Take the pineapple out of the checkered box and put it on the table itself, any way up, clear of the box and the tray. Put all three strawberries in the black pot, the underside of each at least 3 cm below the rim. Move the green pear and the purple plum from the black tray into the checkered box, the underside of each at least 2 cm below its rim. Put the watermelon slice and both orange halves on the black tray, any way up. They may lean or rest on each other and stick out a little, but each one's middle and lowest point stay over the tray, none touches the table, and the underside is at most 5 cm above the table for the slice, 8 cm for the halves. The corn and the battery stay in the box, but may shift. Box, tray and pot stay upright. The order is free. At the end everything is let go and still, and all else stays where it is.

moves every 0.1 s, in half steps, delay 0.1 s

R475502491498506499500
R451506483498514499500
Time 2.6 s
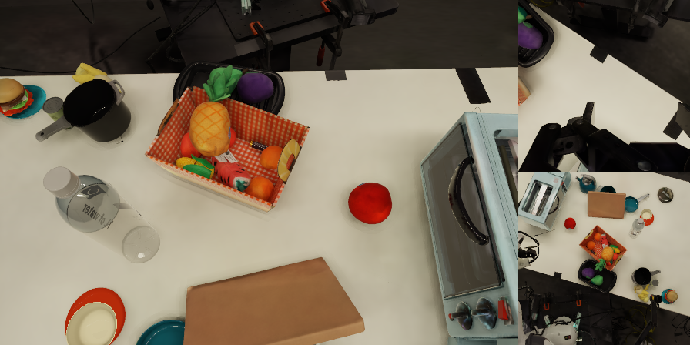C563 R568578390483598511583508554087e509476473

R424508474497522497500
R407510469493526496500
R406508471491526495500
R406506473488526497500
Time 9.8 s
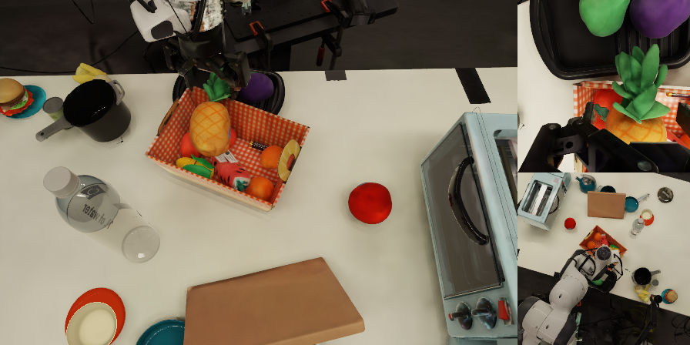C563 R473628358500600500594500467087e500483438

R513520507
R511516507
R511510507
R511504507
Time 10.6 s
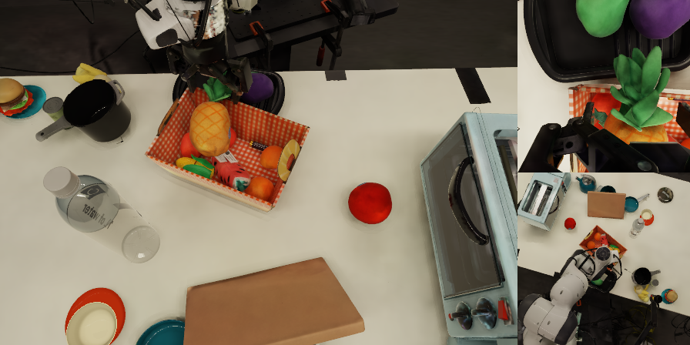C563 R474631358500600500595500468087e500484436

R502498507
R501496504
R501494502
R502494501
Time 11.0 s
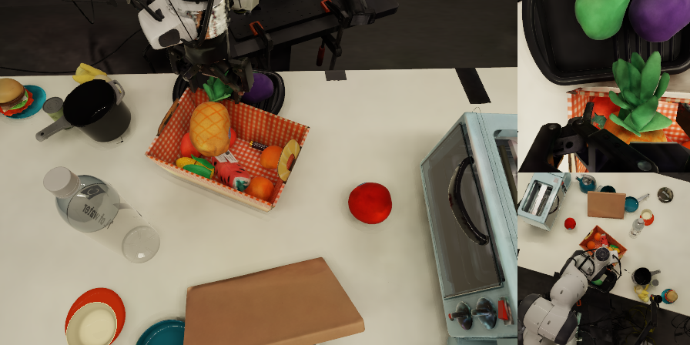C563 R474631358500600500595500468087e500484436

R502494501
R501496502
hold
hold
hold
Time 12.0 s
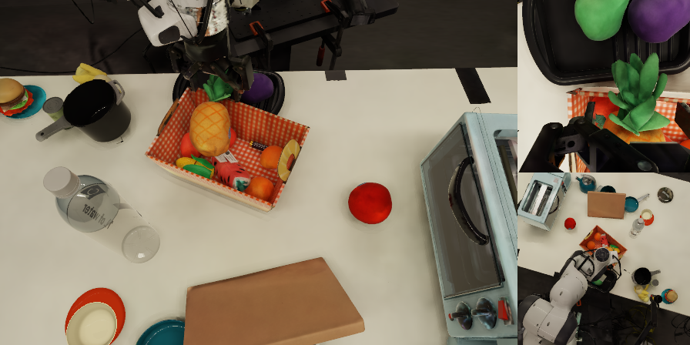C563 R474631359500600500595500468075e500483437

R500500500500500500460
R500500500500500500460
R500500500500500500460
R500502500500500500460
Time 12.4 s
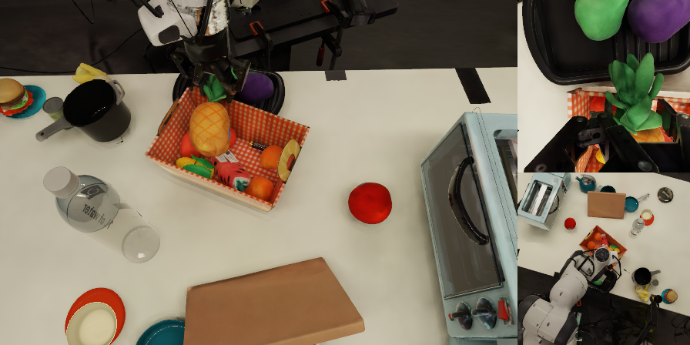C563 R474631359500600500595500468051e500483437

R500502500500500500460
R500502500500500500460
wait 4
R500474500
R500446500
R502402501500496500490
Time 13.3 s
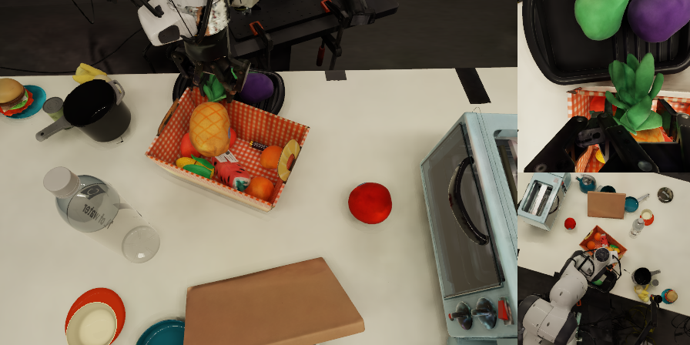C563 R474630358500600499595499468051e500483439

R505366505502492501490
R528348512503488503490
R552344514503486503490
R574380518503486503490
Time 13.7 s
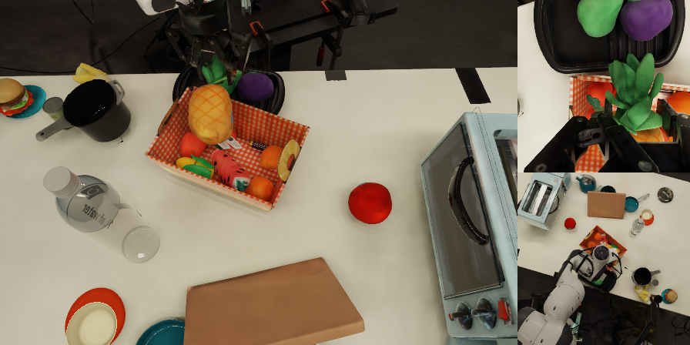C563 R477615358502600499596498473051e500479450

R588420519503486503490
R591454522505488505490
R564478523505492505490
R562490523505494505490
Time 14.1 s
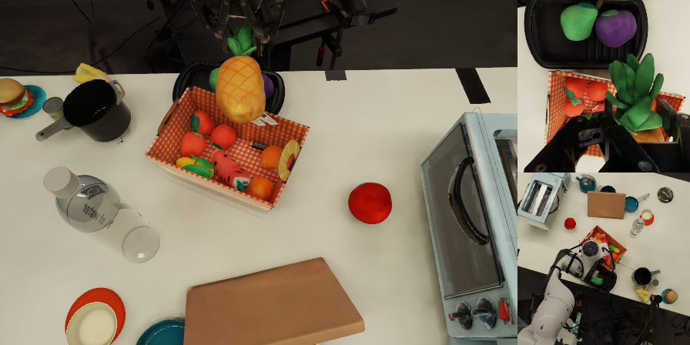C563 R490602359503600498598497481051e502476462

R565492521505492505490
R577492522504492507490
R563492519504494507490
R568494518502492507490
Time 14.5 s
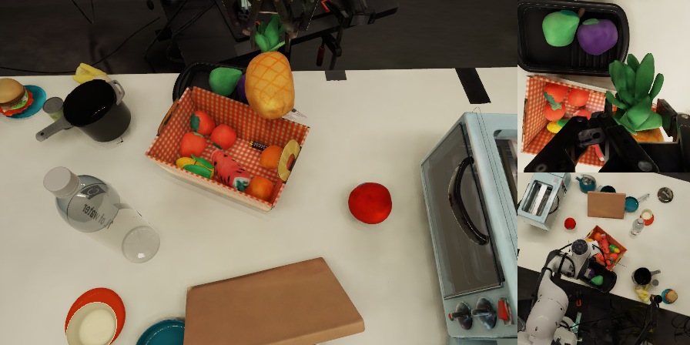C563 R502602361503600499599497486051e503476464

R568496518503492505490
R578500519503490505490
R562498514503494505490
R563512513501494504490
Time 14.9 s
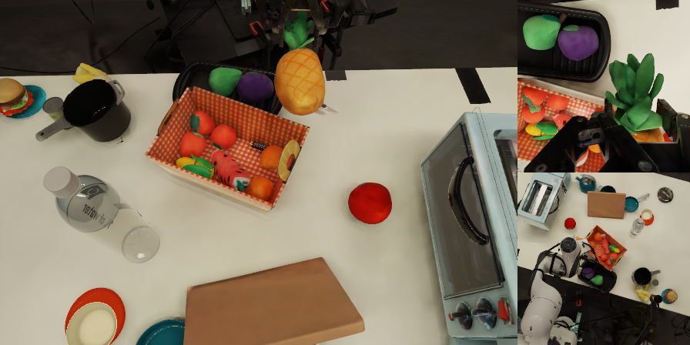C563 R515603363502600500600498493051e505476465

R563524511501494504490
R572536511499492504490
R559534503499494504490
R552552499499494502490
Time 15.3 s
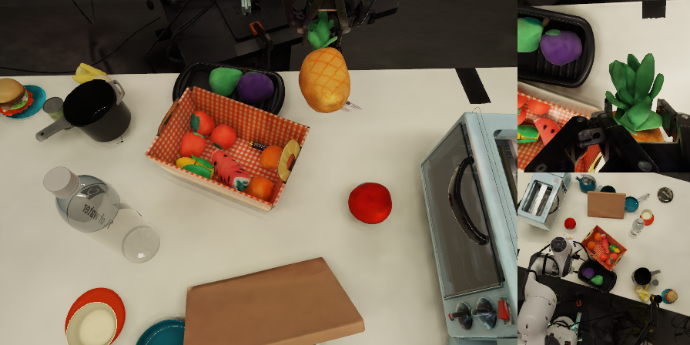C563 R524606366501600500600499498051e506476464

R543568495499494502490
R543582495499492502490
R535570495
R529576493502494501490
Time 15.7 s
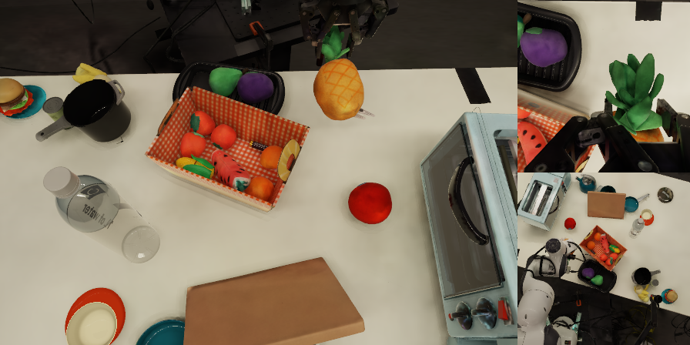C563 R529614367500600500600500502051e508477459

R521580491500494500490
R517582490500492500490
R513568491500494500490
R511562490
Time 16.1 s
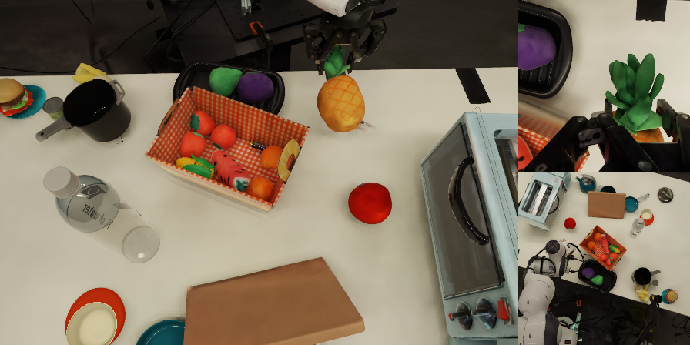C563 R531625367500600500600500505051e510479450

R511552489
R511546489
R511542489
R509532488
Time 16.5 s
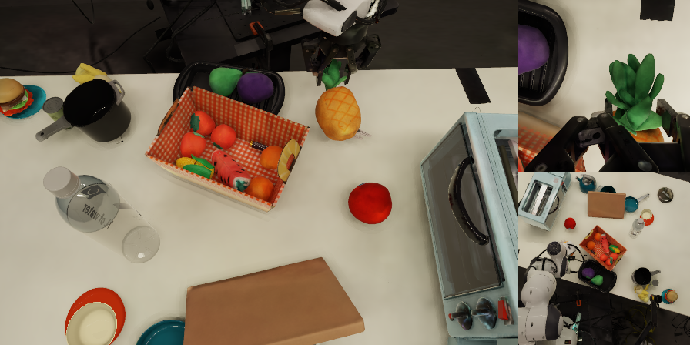C563 R531632368500600500600500506051e512481443

R509528488
R510524486
R510524486
R510524486
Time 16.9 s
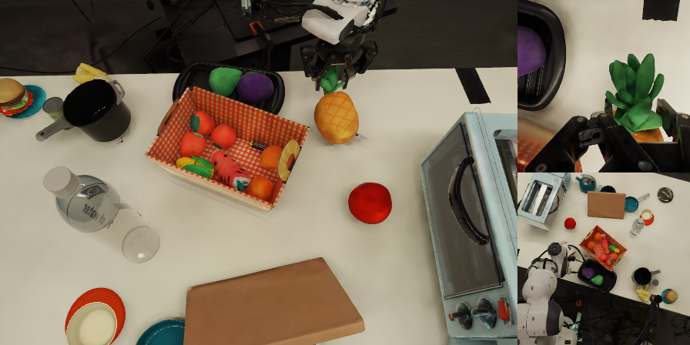C563 R531636368500600500600500506051e513482440

R510526486
R510522484
R510516484
R510510484
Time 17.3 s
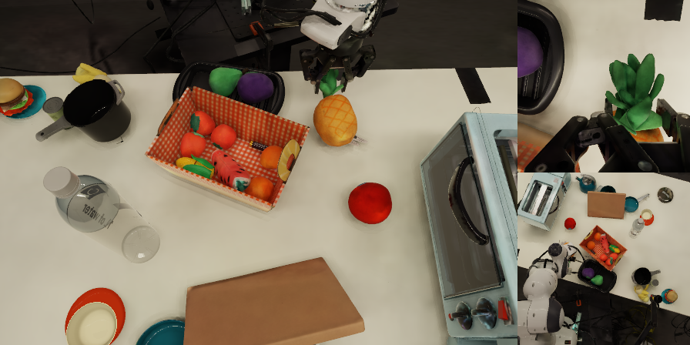C563 R531638368500600500600500506051e513483438

R511506482
R511506482
R511506482
R510506486
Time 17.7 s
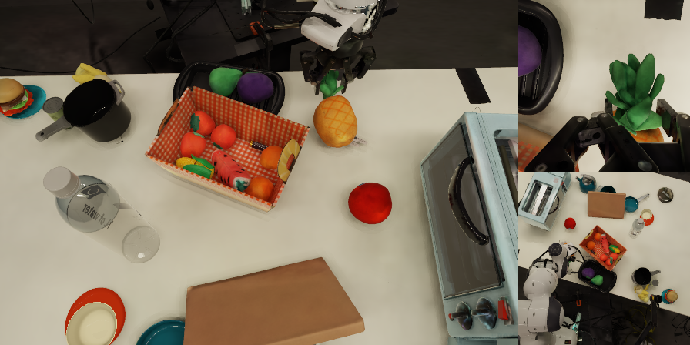C563 R532638368500600500600500506051e514484437

R506506491
R502504494
R497502497
R496500499
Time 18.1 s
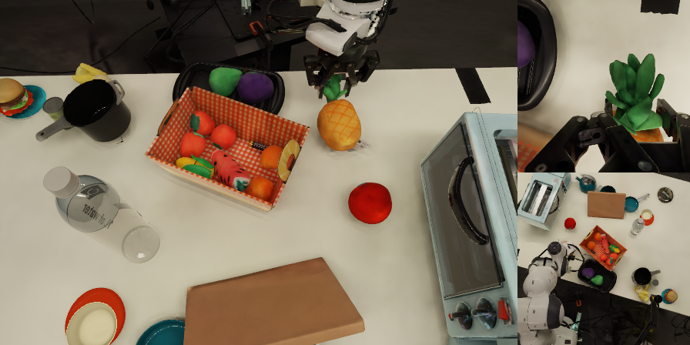C563 R533639366500600500600500507051e515484435

R496498501
R497498503
R499496504
R499496504
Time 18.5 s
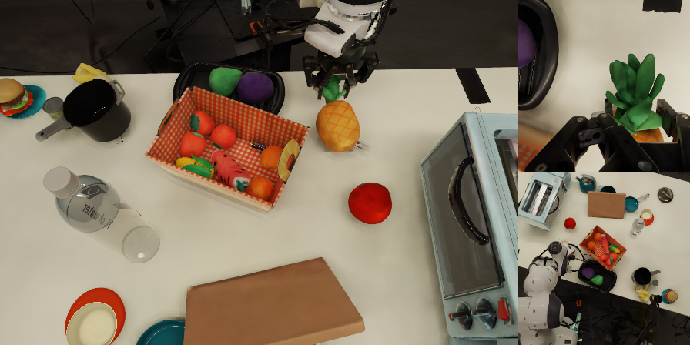C563 R533640366500600500600500507051e515485435

R499496504
R499496504
R499498504
R499496504
R499498504500500500536
R499498504500500500536
R499498504500500500536
R499498504500500500529
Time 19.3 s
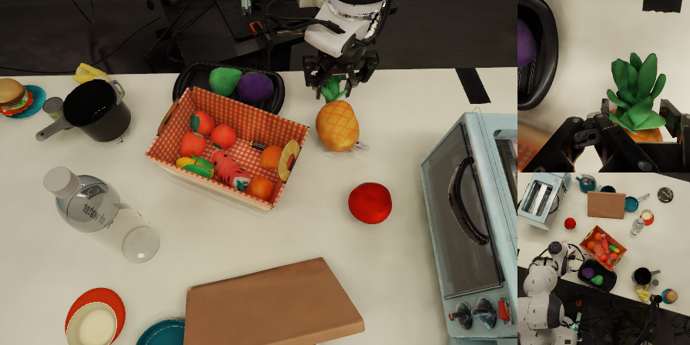C563 R533640366500600500600500507062e515485435

R499498504500500500520
R499498504500500500511
R499498504
hold
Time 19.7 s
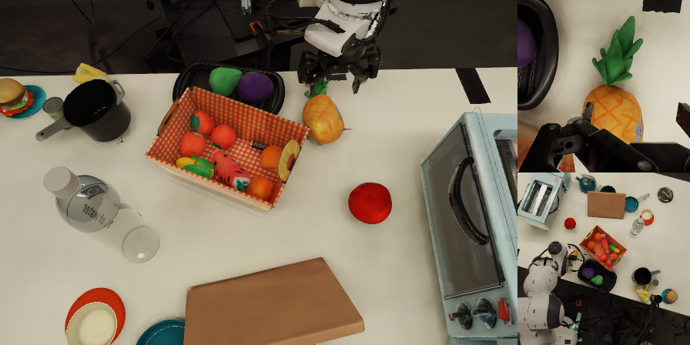C563 R533639366500600500600500507087e515484435

hold
hold
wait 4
R501476498
R501450498
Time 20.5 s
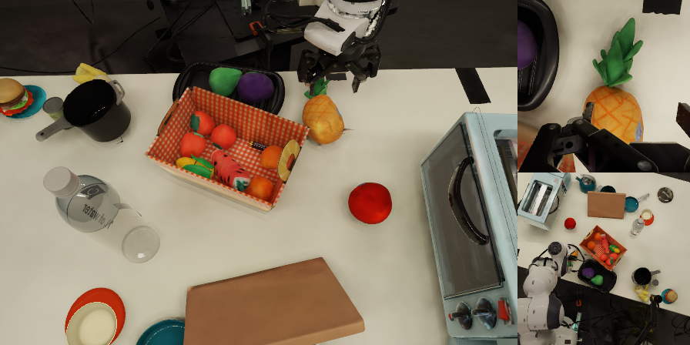C563 R533639366500600500600500507087e514484437

R490412497501506502500
R480384497503510505500
R454400486502518507500
R432428476502522509500
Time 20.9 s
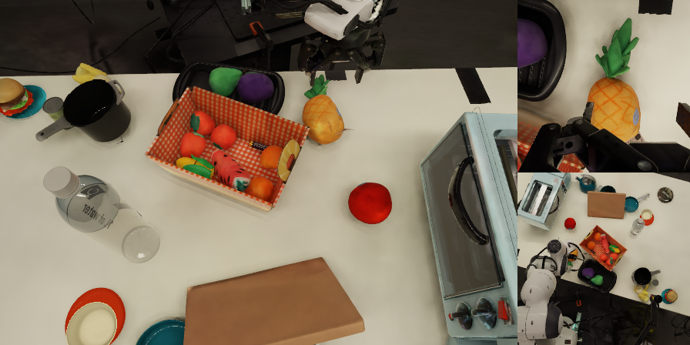C563 R531629365500600500600500505087e512481443

R414460467502522509500
R403488462503524511500
R400500457503524511500
R401504453505524512500
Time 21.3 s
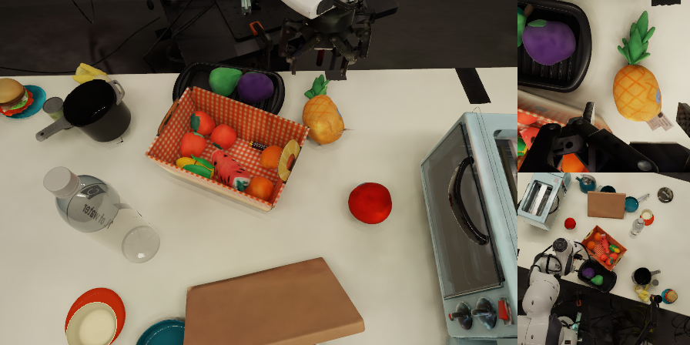C563 R521621362499600499600501494087e508478450

R402506449505524512500
R400510447505524512500
R400512447505524514500
R398512446507524514500
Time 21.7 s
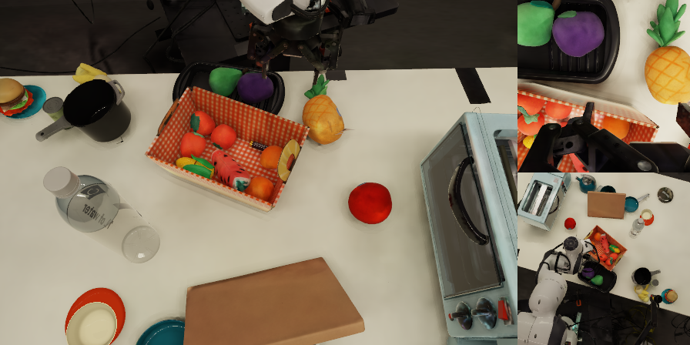C563 R505620356496600500598504482087e506479447

R398512446507524514500
R402512447507522512500
R426512458505516512500
R436518462506514510500
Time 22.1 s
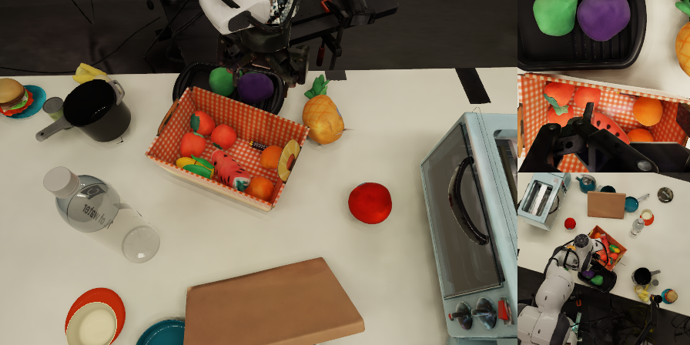C563 R494620352494600501596506473087e505481443

R443520466506514510500
R444522469506514510500
R448520470506512510500
R457518474506510510500
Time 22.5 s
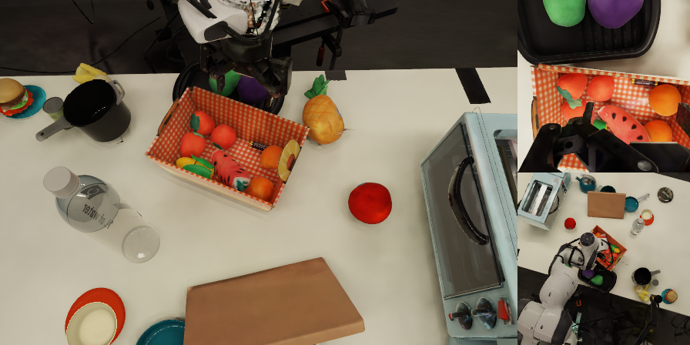C563 R488621349492600501594508468087e504482439

R464522478506508508500
R468524481506508508500
R469526484506506508500
R469526484504506507500
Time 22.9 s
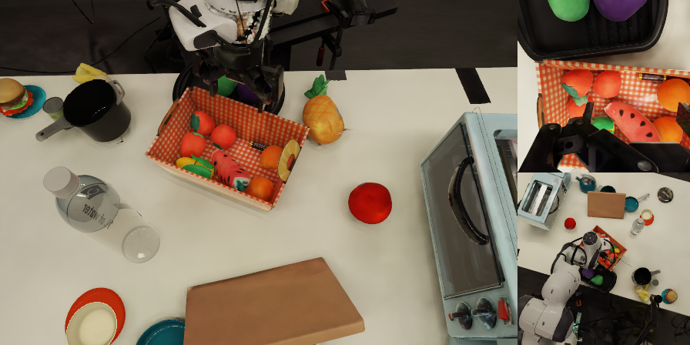C563 R485623347491600502593509466087e504483437

R469526484504506507500
R470526482504506507500
R474522481502506507500
R478518482502506507500
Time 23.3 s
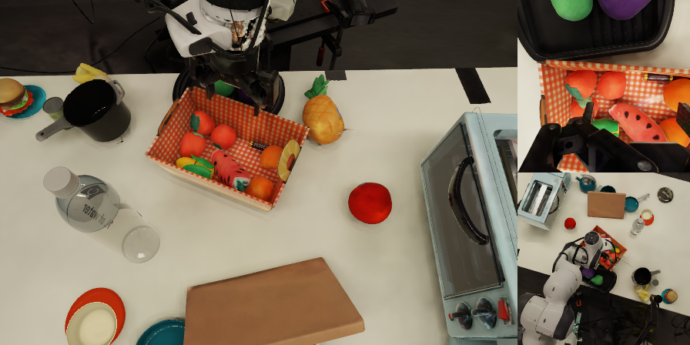C563 R483625347491600503593510465087e504484435

R480514482502504507500
R482512483500504506500
R482512483500504506500
R482512483502504507500
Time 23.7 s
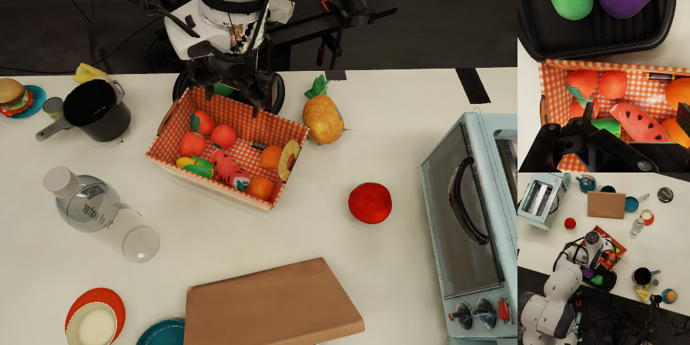C563 R482625347490599504593510463087e504485433

R483512485502502507500
R490510489
R495506495
hold
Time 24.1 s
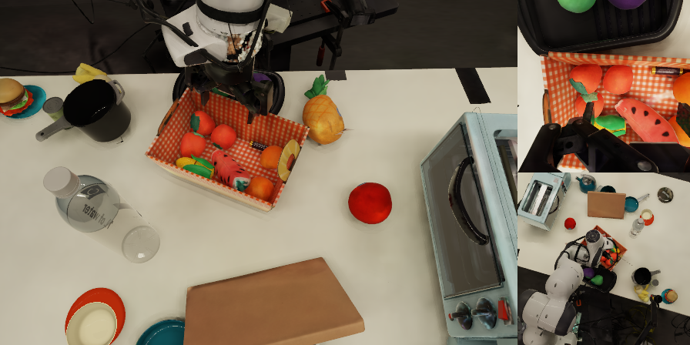C563 R480627345488599504592513463087e504486431

R503498503
R503496503
R503496505
R503496505
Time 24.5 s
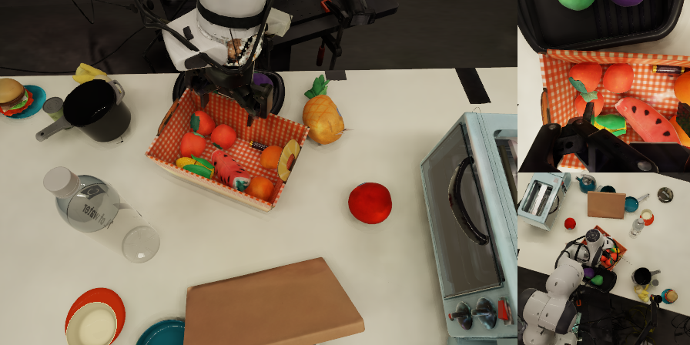C563 R480627344487599504592513463087e504487430

R503496505
R501494504
R501494504
R501494502
R501494502
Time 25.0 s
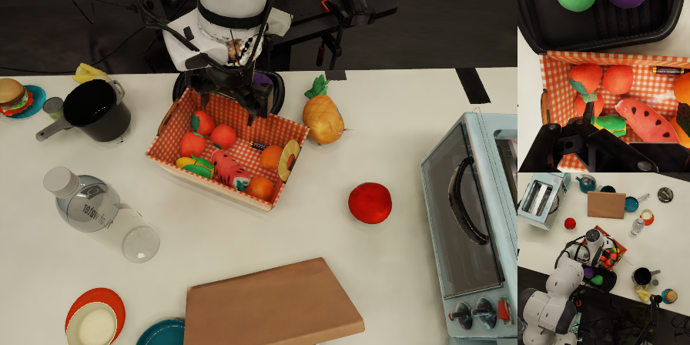C563 R480627344487599505592514463087e504487430

R501496502
hold
hold
hold
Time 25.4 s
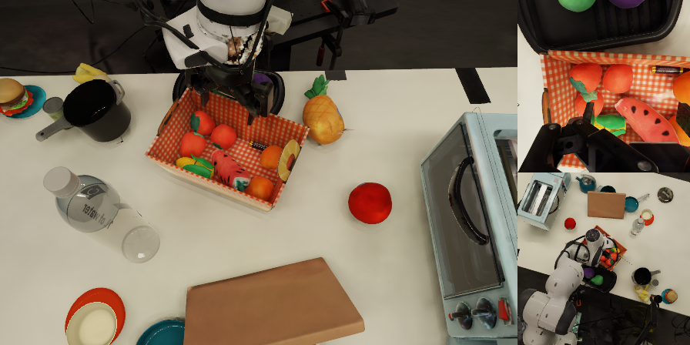C563 R480626344487599505592513463087e504486431

R501502504
R497532505501500498472
R494562509501500498472
R492564506501500498475
R492584500498498499485
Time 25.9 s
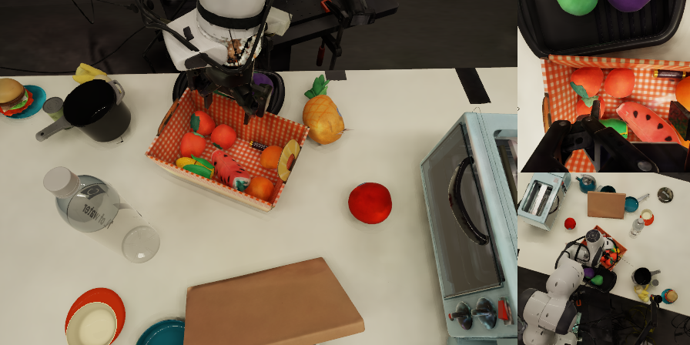C563 R480630347488599507592514463065e503488429

R491590494496498499494
R492590490
R494572490
R495562488
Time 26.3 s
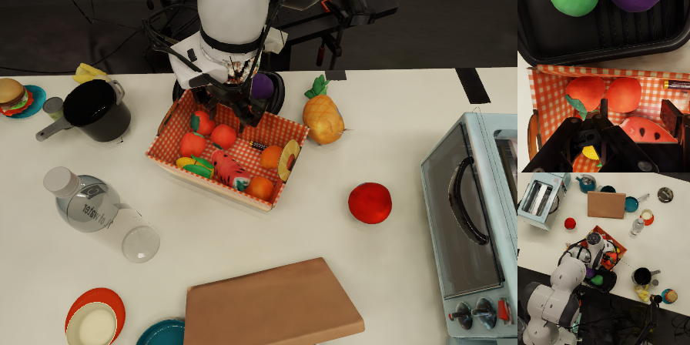C563 R479639348487599507592515463059e503491424

R494552484495500497500
R494548482495500497500
R494546482495500497500
R495538480494500498500
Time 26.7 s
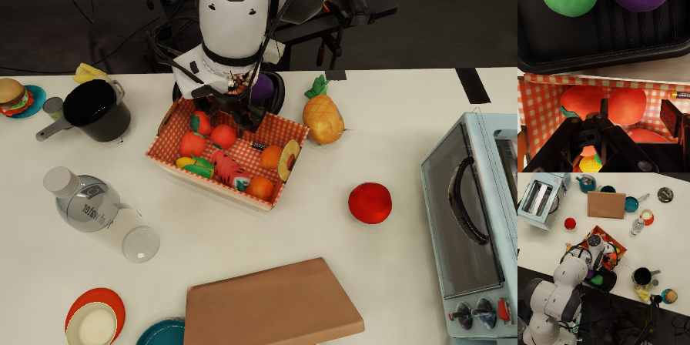C563 R478645349487599508592515463059e503494420

R495536478494498498500
R495534478494498498500
R495536478495500497500
R495538480495500497500
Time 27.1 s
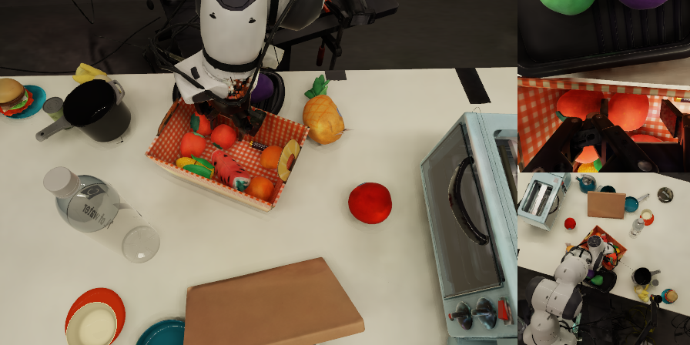C563 R478648349487599507592515463059e503495418

R495536480495500497500
R495530480
R494526482
R495522480494498498500
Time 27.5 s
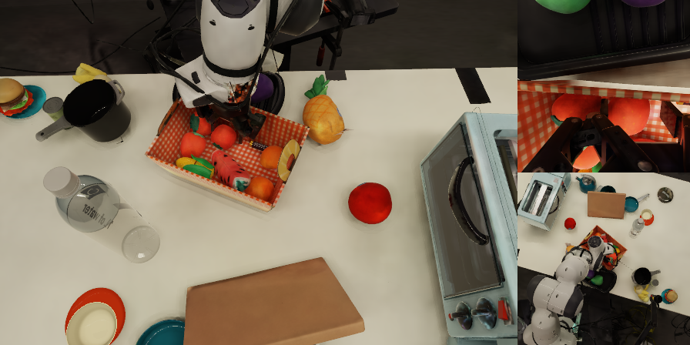C563 R478650349487599507592515463059e503497417

R495520480494498498500
R495518480
R496516484
R497512489
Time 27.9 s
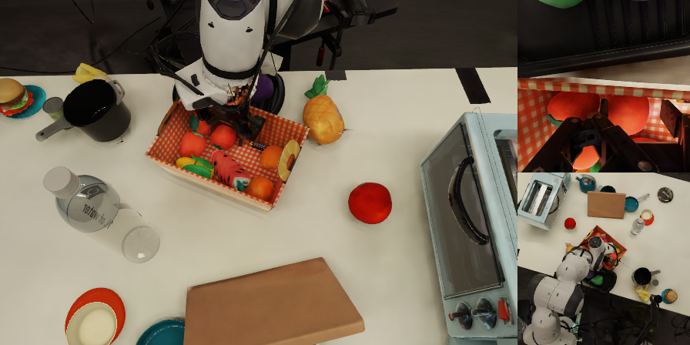C563 R478652347488599506592513463059e503498415

R495508495
R497502497
hold
R499496502
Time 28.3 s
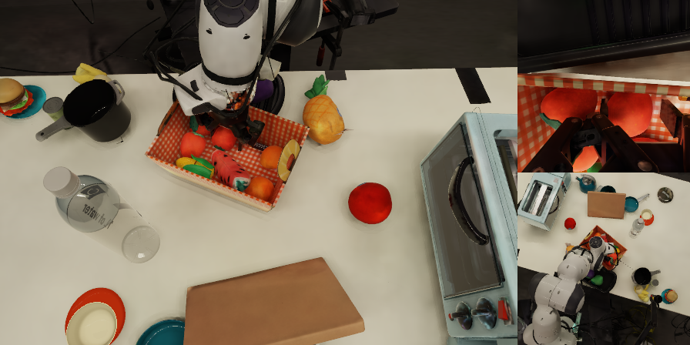C563 R477653346488599505592513463059e503499414

R499494502
R501496502
R501496502
R501496502
R501496502
R501496502
R501496502
R501496502
R501496502
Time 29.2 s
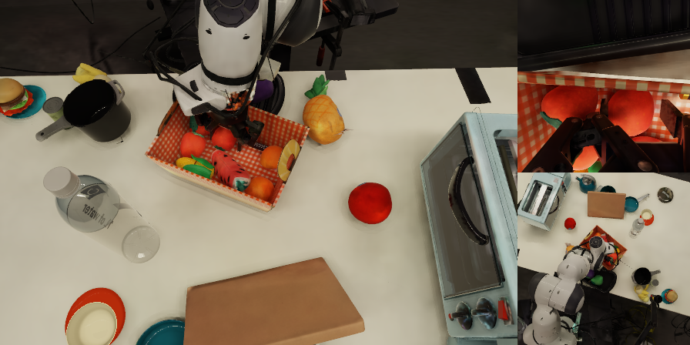C563 R477653346488599505592513463059e503499414

R501496502500500500460
R501496504500500500460
R501496504500500500460
R503498505501500498460
